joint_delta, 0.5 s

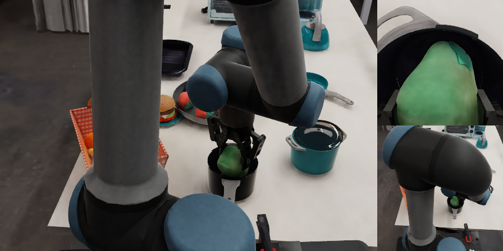R joints -198 -83 138 -146 -90 10, 401 11 89, 1 0 -100, -47 -88 -1, 48. Camera -405 -55 737, 80 17 -57, 20 -98 0

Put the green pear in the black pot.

R501518501486499506515
